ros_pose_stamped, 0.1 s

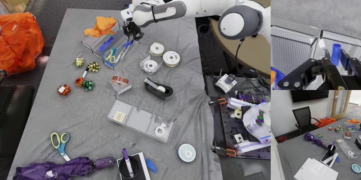R 630 -496 31, 22 9 -97, -91 37 -17, 26. Camera 555 261 852, 3 -45 -89, -100 -6 0
pose: {position: {x: 0.6298, y: -0.4962, z: 0.0307}, orientation: {x: -0.559, y: 0.821, z: -0.026, w: 0.114}}
gripper: {position: 0.0258}

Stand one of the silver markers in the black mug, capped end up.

pose: {position: {x: 0.6265, y: -0.4967, z: 0.0237}, orientation: {x: -0.559, y: 0.821, z: -0.022, w: 0.109}}
gripper: {position: 0.0260}
